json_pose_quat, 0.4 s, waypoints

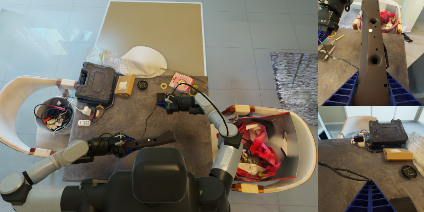R 502 -13 178, 16 92 -36, 99 -16 3, 3. L 242 102 255, 14 -86 -50, -99 -17 1, 52. Camera 37 -23 1312, 37 0 -93, -1 -100 0
{"right": {"position": [0.502, -0.013, 0.178], "rotation": [0.356, -0.626, -0.540, -0.437], "gripper": 0.003}, "left": {"position": [0.242, 0.102, 0.255], "rotation": [0.325, 0.663, -0.556, 0.382], "gripper": 0.052}}

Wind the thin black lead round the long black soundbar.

{"right": {"position": [0.512, -0.016, 0.203], "rotation": [0.354, -0.627, -0.543, -0.433], "gripper": 0.000}, "left": {"position": [0.231, 0.105, 0.230], "rotation": [0.326, 0.660, -0.566, 0.371], "gripper": 0.011}}
